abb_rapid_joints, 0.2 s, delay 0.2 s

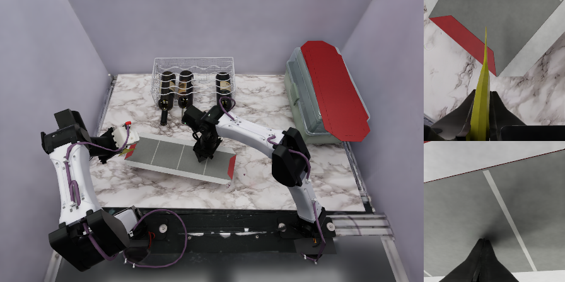R joints 52 125 110 -67 0 84, 245 77 82, 6 10 -99, -52 -85 -12, 0. L joints 27 67 65 -71 35 91, 236 354 184, 46 -40 -79, -86 -41 -30, 7. Camera -110 43 852, 49 -1 -87, -1 -100 0
T_ROB_R: MoveAbsJ [52.4,125.1,110.0,-67.4,0.5,84.3], vmax, fine, tool0;
T_ROB_R: g_MoveTo 0.0;
T_ROB_L: MoveAbsJ [26.5,66.8,64.5,-70.9,35.4,91.5], vmax, fine, tool0;
T_ROB_L: g_MoveTo 7.1;

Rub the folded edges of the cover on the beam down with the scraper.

T_ROB_R: MoveAbsJ [52.6,126.2,109.4,-67.3,0.9,84.0], vmax, fine, tool0;
T_ROB_L: MoveAbsJ [13.5,76.6,70.5,-64.9,29.5,71.4], vmax, fine, tool0;
T_ROB_L: g_MoveTo 0.0;
